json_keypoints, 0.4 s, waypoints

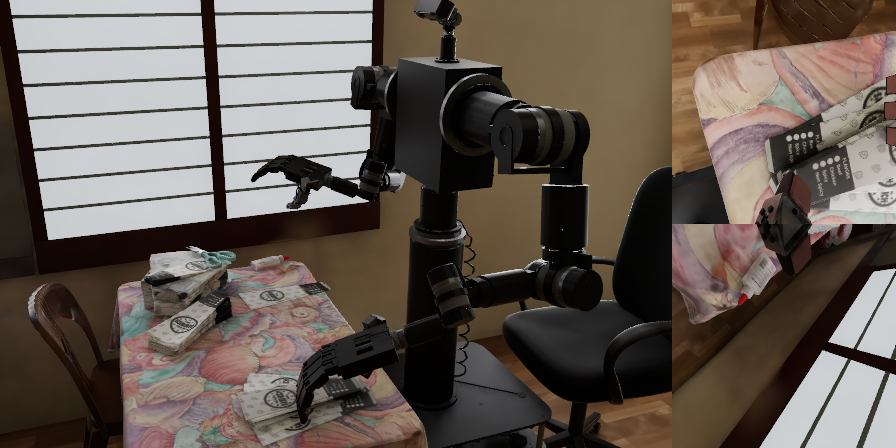R 353 -473 239, 93 1 -38, 1 -100 0, 117, tips -37 84 167, 68 210 227, 65 238 202, 65 258 170. L 449 443 64, 15 -86 -48, -71 -43 56, 117, tips -32 -92 163, 54 -217 211, 48 -243 186, 46 -261 153. Camera 947 1677 957, -32 -88 -34, -94 34 0
{"right": {"points": [241.4, -473.4, 283.9, 352.2, -404.1, 238.9, 353.0, -541.1, 238.4], "thumb": [-37.1, 84.4, 167.5], "index": [67.9, 210.1, 226.7], "middle": [65.2, 238.2, 202.2], "ring": [65.3, 257.5, 169.9]}, "left": {"points": [430.7, 546.6, 121.7, 400.0, 413.3, 102.0, 497.3, 472.6, 25.8], "thumb": [-32.3, -92.1, 163.5], "index": [53.6, -216.7, 210.7], "middle": [48.5, -243.3, 185.6], "ring": [45.8, -260.5, 152.8]}}

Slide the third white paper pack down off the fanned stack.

{"right": {"thumb": [-37.3, 84.5, 166.9], "index": [67.8, 210.1, 226.7], "middle": [64.9, 238.1, 202.2], "ring": [64.8, 257.4, 169.9]}, "left": {"points": [428.8, 530.6, 126.2, 398.1, 397.3, 106.7, 495.3, 456.4, 30.5], "thumb": [-32.2, -92.2, 163.4], "index": [53.2, -216.6, 210.6], "middle": [48.2, -243.3, 185.6]}}
